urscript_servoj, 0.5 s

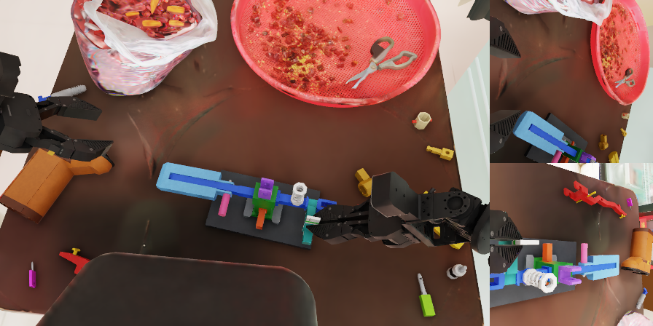R joints -47 -90 73 -132 -46 14 36, 314 -154 111, 7 70 -71, 99 -11 0, 5. L joints -93 90 -101 -117 61 24 -35, 440 250 178, 37 -64 -67, -87 -50 0, 68. Camera 73 -45 819, 45 4 -89, 9 -100 0
servoj([-0.8268, -1.5732, 1.2790, -2.3069, -0.7976, 0.2465, 0.6297]) # right
rq_move(243) # right
servoj([-1.6316, 1.5784, -1.7713, -2.0386, 1.0696, 0.4187, -0.6166]) # left
rq_move(93) # left

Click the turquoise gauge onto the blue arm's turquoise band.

servoj([-0.8325, -1.5612, 1.2745, -2.2895, -0.7981, 0.2507, 0.6373]) # right
rq_move(255) # right
rq_move(92) # left
